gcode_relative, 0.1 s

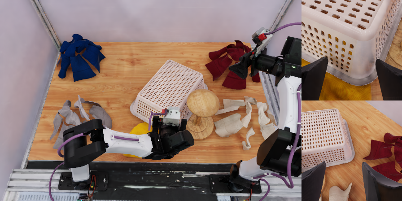R 390 -293 289, 66 66 -34, 70 -71 -1, 60. L 224 -41 86, 92 -10 -39, -11 -99 0, 79. Camera -170 13 951, 51 3 -86, 2 -100 -2

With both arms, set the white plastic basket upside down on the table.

T1 G91 G1 X0.0 Y0.0 Z0.0 A0.0 B0.0 C0.0 S60.5
T2 G91 G1 X7.2 Y5.2 Z-1.1 A0.0 B0.0 C-0.7 S79.0
